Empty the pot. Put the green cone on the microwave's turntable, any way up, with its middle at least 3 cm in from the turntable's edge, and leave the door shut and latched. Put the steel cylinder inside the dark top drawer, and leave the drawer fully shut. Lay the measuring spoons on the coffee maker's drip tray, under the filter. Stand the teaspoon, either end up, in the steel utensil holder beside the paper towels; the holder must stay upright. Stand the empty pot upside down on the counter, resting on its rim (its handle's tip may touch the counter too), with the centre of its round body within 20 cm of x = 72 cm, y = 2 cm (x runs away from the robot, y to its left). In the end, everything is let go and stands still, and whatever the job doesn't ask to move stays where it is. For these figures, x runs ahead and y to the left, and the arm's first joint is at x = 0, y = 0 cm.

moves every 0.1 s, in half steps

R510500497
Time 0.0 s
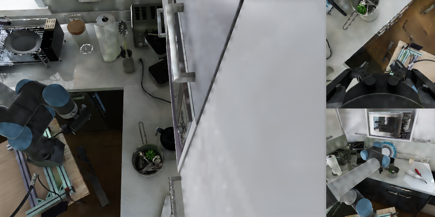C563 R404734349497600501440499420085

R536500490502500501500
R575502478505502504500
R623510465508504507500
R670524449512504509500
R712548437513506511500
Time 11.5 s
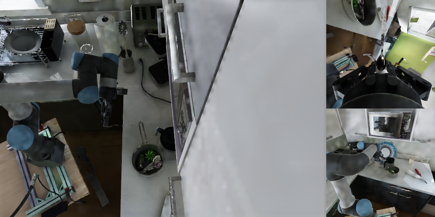C563 R437717345493541409546420461030

R564386605415406546490
R577392638416400544490
R586404669417394543490
R588418704419390541490
R582438734422386540490
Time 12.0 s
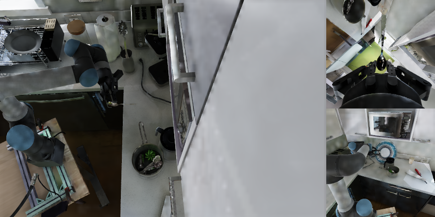C563 R447701365538502407567431526030

R571462764426384540490
R550480711445410530490
R533498728448410529490
R515514740452408530490
R496528767449400532490
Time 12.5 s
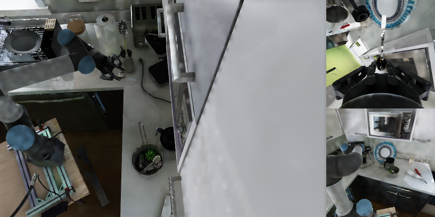C563 R455698399579488440550458575030

R491530715460420525490
R469542726462418526490
R449554729463418528490
R427568740462412530490
R436558690471432525490
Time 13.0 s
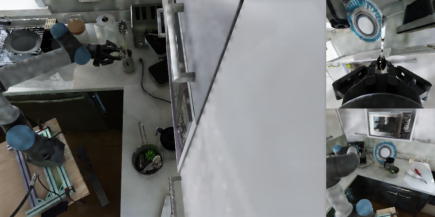C563 R450704434598493483515481597030

R420564688471430525490
R408566679473432524490
R394572678473432526490
R385574668475432525490
R385570650478438524490
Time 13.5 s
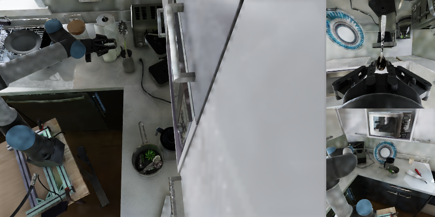C563 R436714461598506518482495598030

R395562626481446521490
R410552598485458518490
R432540570489470513490
R455528543492480510490
R475516527496488505490
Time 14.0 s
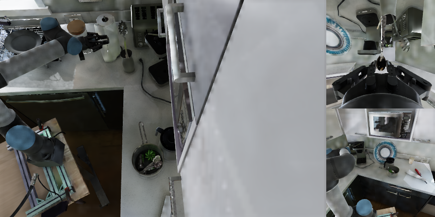C563 R424720474591516537462500593030

R488508515497494503490
R494506509
R498504506
R499502504
hold
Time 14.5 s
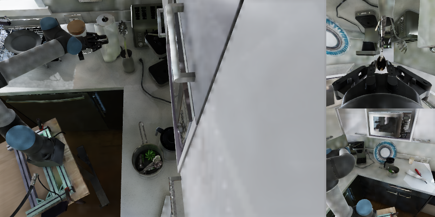C563 R423721476591517539460500592030

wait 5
R521506519502500494490
R564522555503500482490
R605538588504498469490
R614542592503500465490
R592536573503500471490
R562524546503500482490
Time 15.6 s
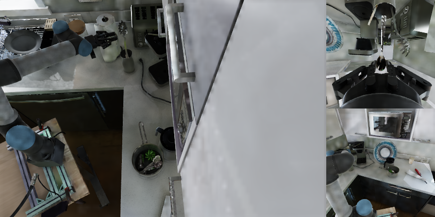C563 R435726486592505540460504592030

R535514525502500490490
R520506510
R511502504
R506500500
R504500500
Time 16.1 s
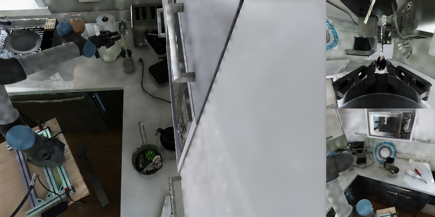C563 R438727489592502540460505592030

hold
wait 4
R501522503
R507578509
R511648515
R509712514
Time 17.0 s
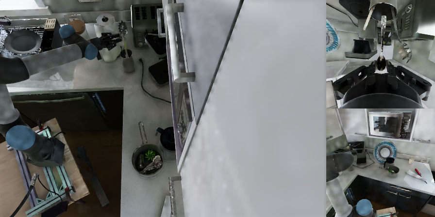C563 R439735490592501540460505592030

R505738509
R499712502
R497654497
R495598496
R495554496
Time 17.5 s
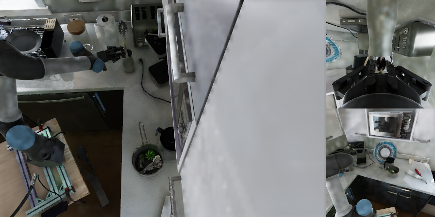C563 R440761491592501540460505592030

R497530497
R497516497
R496510499
R496506499
R498504499
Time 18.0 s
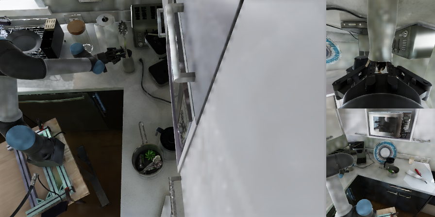C563 R440764490592501540460505592030

hold
hold
hold
hold
R500498500500500500514
R500498500500500500509
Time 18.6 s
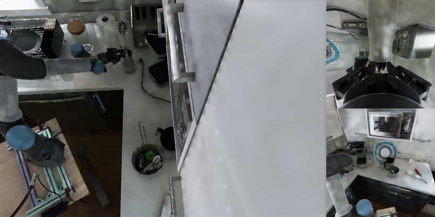C563 R440764490592502540460505592030

R500498500500500500509
R500498500500500500509
R485480494500500500505
R468464488
R445434476
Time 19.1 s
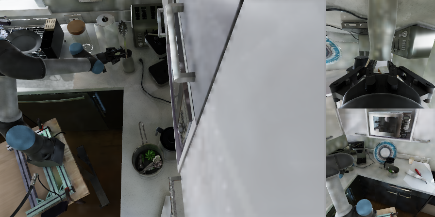C563 R438763490592502540460505592039

R425410466501502498500
R430394449500514494500
R441386436502526490500
R463388425501536487500
R480392419501544486500
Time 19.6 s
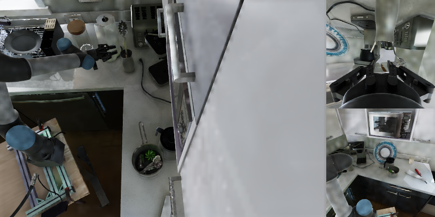C563 R430749482595499532469506595039

R492396417500550483500
R499398416500552483500
R502396417501554481500
R504396418503554482500
R503418437503542486500
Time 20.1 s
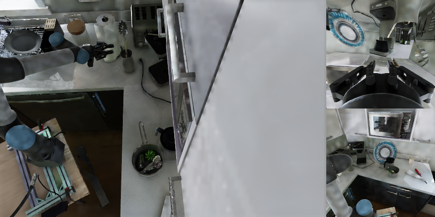C563 R429735470599490506495508600039

R502442458504528491500
R501464477502516494500
R500478489501508496500
R500484496
R501488498
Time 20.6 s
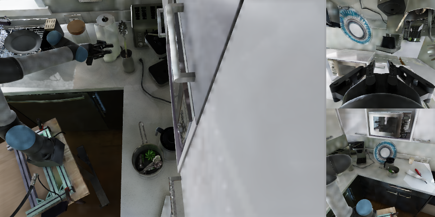C563 R429730466599487496505508600039

R500490500
R500492500
R500496500
hold
hold
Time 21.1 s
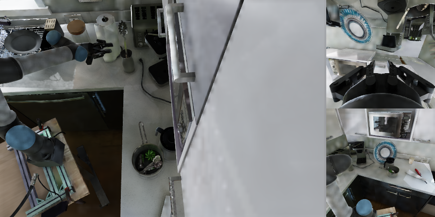C563 R429728466599487496505507600039

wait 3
R505502493500502500500
R518500477502510501500
R536498447504520500500
R558494411507534498500
R578494372512550498500
R592494330514564497500
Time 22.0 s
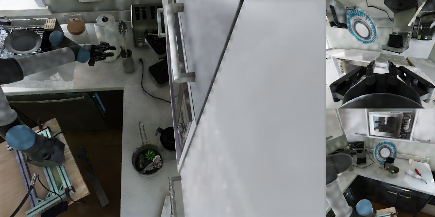C563 R435727456598486483518504598039

R601498292518578498500
R600508260523590501500
R576510306519574501500
R566520287523580502500
R556532269528588505500
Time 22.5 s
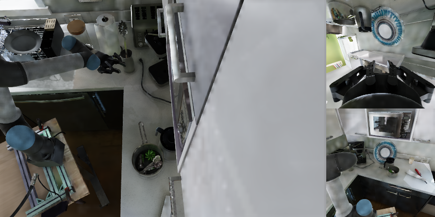C563 R449727425583490445555494583039

R546548239536600506500
R533544290532582506500
R522560279538588506500
R510574276546594507500
R502596265557602507500
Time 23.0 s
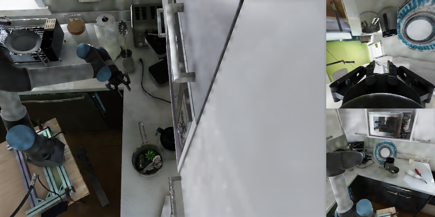C563 R454734390548505412587484547039

R495614262569610505500
R494596319556584505500
R494604334564584501500
R499612349569580499500
R506622352579584495500
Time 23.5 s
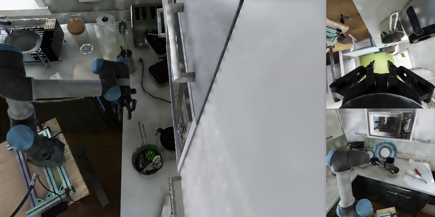C563 R452749361502537407597479494039

R521628360588584489500
R536626370593580483500
R556618380594572474500
R574604389592564469500
R588586395586554463500
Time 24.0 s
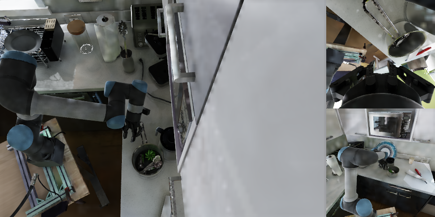C563 R457766341475575439583484447039

R598566399581546459500
R603548401573538456500
R603532403565530455500
R597518405556524455500
R588508412547520458500
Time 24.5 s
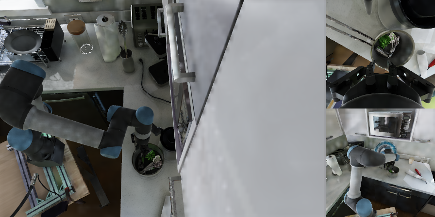C563 R472773327486596476568491427039

R576500420536514463500
R562498434527512470500
R545498451520508478500
R529500469512504485500
R518502481507502492500
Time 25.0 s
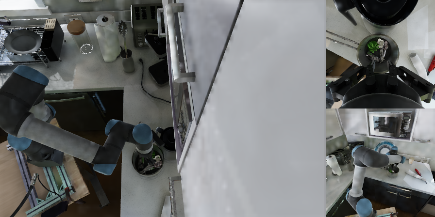C563 R480772318500599489562492422039

R511504489
R507504494
R503506497
R503506497
R503506499
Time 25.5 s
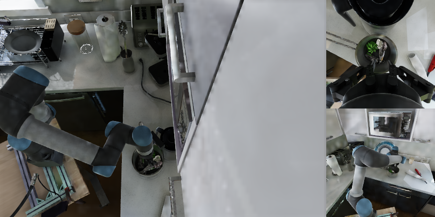C563 R481772317501600491562492422039

R503504499
hold
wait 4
R501514498498502499500
R507552494495506496500
R511600489491510490500
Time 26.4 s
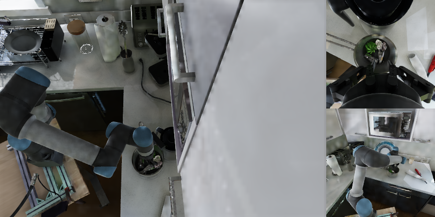C563 R482774316502599490561491421039

R510648487488514487500
R503676486485518483500
R494676489486518482500
R488646493487516484500
R488602497492510488500
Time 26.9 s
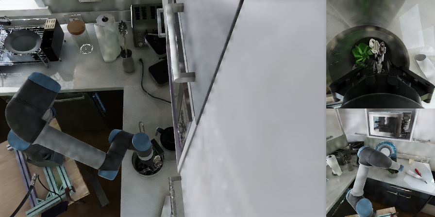C563 R483797314509598483553481418039

R488562502494506493500
R490534503
R492518503
R494510504
R497508503
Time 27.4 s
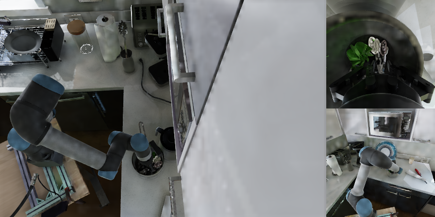C563 R482803314511598481551478417039

R497506503
R497504503
hold
hold
hold
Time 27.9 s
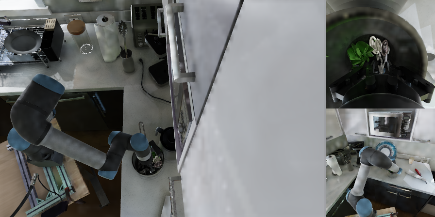C563 R482803314511598481551478417039

hold
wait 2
R500498500500500500461
R500498500500500500461
R500498500500500500461
hold
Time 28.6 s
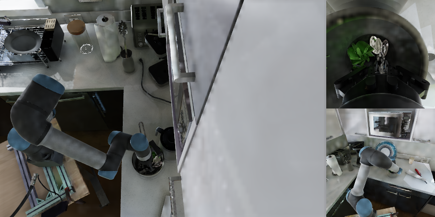C563 R481803314510598481551478417019

R501496498500500500476
R503496499500500500487
R503496499500500500487
R503496499500500500487
R501474503
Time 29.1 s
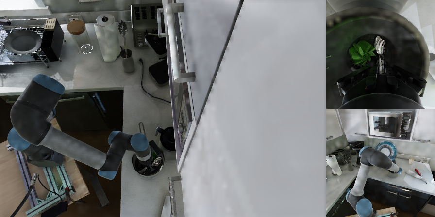C563 R481803314510598481551478417013

R498452506
R496414511
R492382516
R484358524501498498490
R478342530501496498490
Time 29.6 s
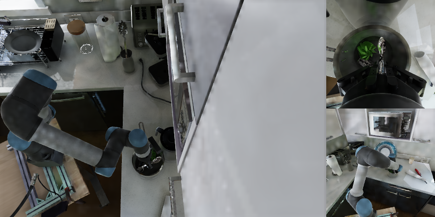C563 R480791316510598481552479417013

R462334541501490498490
R449330549500486500490
R456370541500488500490
R448370546498484499490
R442368550498482499490
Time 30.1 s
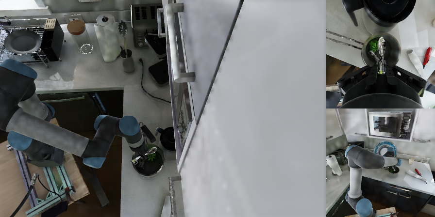C563 R474768322511598482556479420013

R432358557500478500490
R424348563500476500490
R439382551500482500490
R456418536500486500490
R475452520501492498490
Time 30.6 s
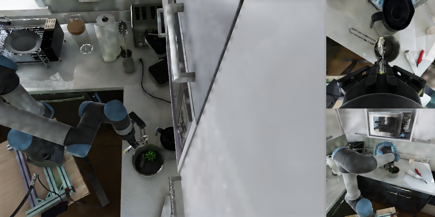C563 R465749330513598483564479426013

R489476511
R496488505
R499494504
hold
hold
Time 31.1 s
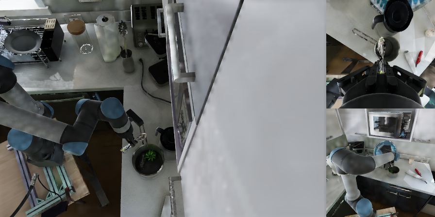C563 R464747331514598483565478427013

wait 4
R510506508500498500490
R534514535500486496490
R568528578500472489490
R606542634498452482490
R638558696499434474490
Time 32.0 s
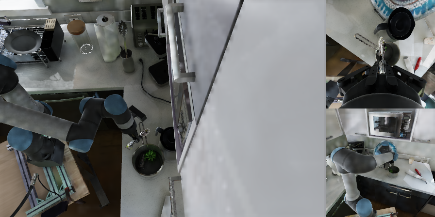C563 R470750339519597485571476434013

R616550670500444478490
R624562721499432474490
R621572771499420470490
R596560727499434474490
R588572779499422470490
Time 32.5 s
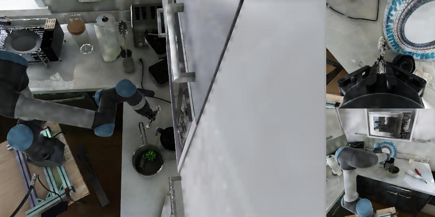C563 R488759372536593495586465463013

R559554712501442477490
R547566763501430470490
R531550701500448478490
R518564756500436472490
R509550697500450478490
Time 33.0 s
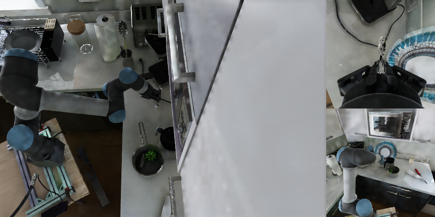C563 R495768407548588509588453492013

R493562742502440473490
R473568766503434471490
R473556717503446475490
R458556722503446475490
R451550696502452477490
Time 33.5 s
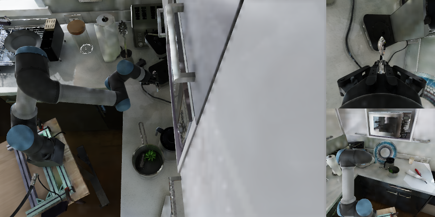C563 R491777442554581525580442516013

R456542661501460481490
R466530614501472487490
R479520569501482492490
R490512537500490496490
R497506518
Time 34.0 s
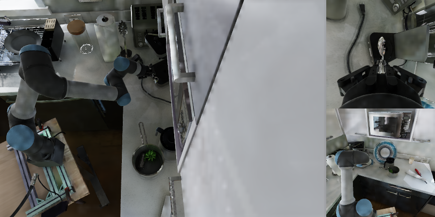C563 R486781458555577533573437527013

R501504509
R502502505
R504502501
R504502501
hold
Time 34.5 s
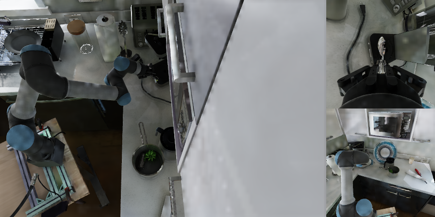C563 R486781459555577533572436528013

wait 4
R520512514503502497490
R564542551510502487490
R599574586515502478490
R605584595517500474490
R581570577512500479490
